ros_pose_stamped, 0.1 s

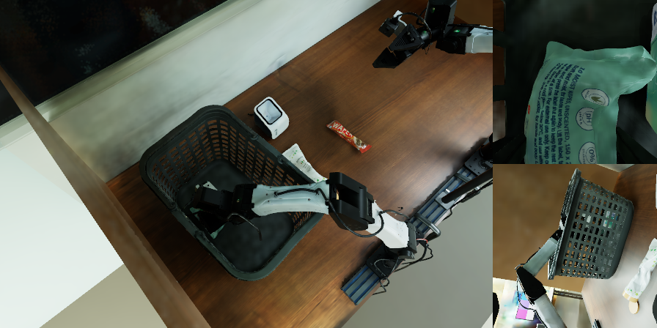R 413 -49 298, 21 97 -8, 26 -14 -96, 100. L 428 619 50, 38 26 -89, 8 -97 -24, 53. Camera 121 720 1011, 35 -28 -89, -64 -77 -1
right_pose: {position: {x: 0.4125, y: -0.0488, z: 0.2981}, orientation: {x: -0.735, y: -0.027, z: -0.165, w: 0.657}}
right_gripper: {position: 0.1000}
left_pose: {position: {x: 0.4276, y: 0.6194, z: 0.0504}, orientation: {x: -0.971, y: -0.014, z: -0.199, w: 0.128}}
left_gripper: {position: 0.0530}

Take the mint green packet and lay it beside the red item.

right_gripper: {position: 0.1006}
left_pose: {position: {x: 0.4211, y: 0.6207, z: 0.0967}, orientation: {x: -0.971, y: -0.015, z: -0.199, w: 0.130}}
left_gripper: {position: 0.0459}
